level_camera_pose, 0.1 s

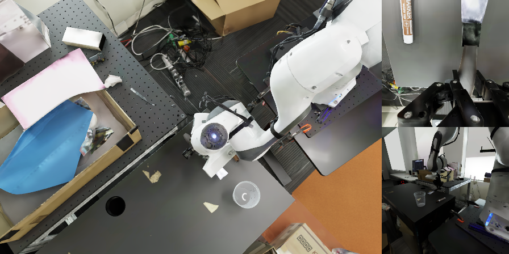R 22 1044 237, -11 98 15, -73 2 -68, 28. Camera 1131, 0 96 28, 100 0 0
R505761309489598515427502432028

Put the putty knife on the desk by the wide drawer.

R506770307488599512430500428000
